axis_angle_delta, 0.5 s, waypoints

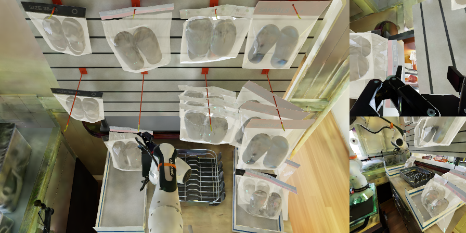R 663 197 378, 66 71 -26, 40 -3 92, 70. Camera -16 2 1504, 59 2 -80, 3 -100 0

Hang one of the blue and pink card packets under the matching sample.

position: 4.6 -1.6 -9.2; rotation: -0.02 -0.56 -0.83 12.7; gripper: 7.0
